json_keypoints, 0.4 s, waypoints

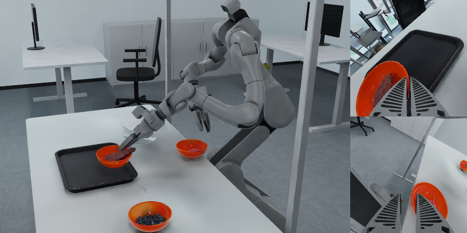R 138 55 111, -12 72 -69, 81 47 35, 40. L 554 228 104, 72 -12 -68, -47 -81 -35, 6. Base. Camera 539 1900 864, -13 -93 -34, -99 13 0
{"right": {"points": [152.6, -30.9, 193.5, 113.6, 41.2, 100.9, 162.0, 69.3, 121.6]}, "left": {"points": [467.7, 242.5, 186.1, 547.9, 217.7, 99.4, 560.2, 239.1, 108.7]}, "base": [0.0, 0.0, 0.000]}

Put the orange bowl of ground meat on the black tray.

{"right": {"points": [165.2, -6.0, 149.0, 125.7, 65.6, 56.2, 174.7, 94.1, 76.9]}, "left": {"points": [469.2, 246.4, 139.3, 550.4, 224.0, 53.3, 559.7, 240.2, 60.3]}}
